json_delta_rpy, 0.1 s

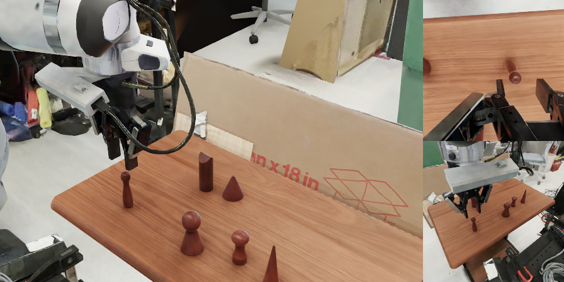R 496 199 104, 0 0 -100, 0 100 0, 42. Camera 74 -412 580, 62 59 -52, 69 -72 0

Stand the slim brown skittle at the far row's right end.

{"arm": {"position": {"x": 0.7, "y": -0.2, "z": -7.3}}}
